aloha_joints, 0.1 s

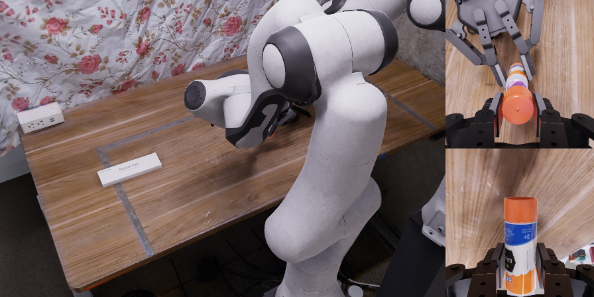R joints 6 26 10 -119 53 126 1, 495 38 99, -24 67 -70, -94 -34 0, 25. L joints 5 -3 -10 -148 -76 138 103, 467 113 164, 24 -66 -71, -97 -9 -24, 25. Camera -398 695 1032, 64 -36 -68, -49 -87 -1
[0.087, -0.045, -0.170, -2.578, -1.323, 2.415, 1.801, 0.29, 0.105, 0.456, 0.183, -2.071, 0.925, 2.195, 0.024, 0.30]

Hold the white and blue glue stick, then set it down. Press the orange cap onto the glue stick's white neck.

[0.067, 0.018, -0.188, -2.549, -1.382, 2.454, 1.846, 0.00, 0.105, 0.453, 0.183, -2.074, 0.928, 2.194, 0.022, 0.00]
